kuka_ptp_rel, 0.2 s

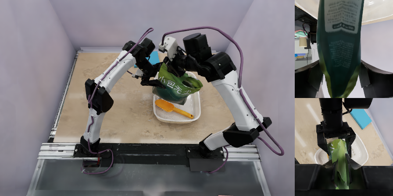R joints 36 83 111 -65 -7 -23, 281 -86 379, 56 56 -61, 81 -53 25, 14. L joints -37 124 133 -82 37 -110, 298 -78 257, -19 -61 -77, 93 -36 6, 73. Camera -179 9 929, 49 0 -87, 1 -100 0

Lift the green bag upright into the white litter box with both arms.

R: PTP_REL {A1 -0.65, A2 -0.67, A3 -1.38, A4 0.74, A5 -0.24, A6 -0.22}
R: GRIP(0.0)
L: PTP_REL {A1 -0.28, A2 1.61, A3 2.17, A4 -0.75, A5 0.24, A6 0.01}
L: GRIP(32.5)
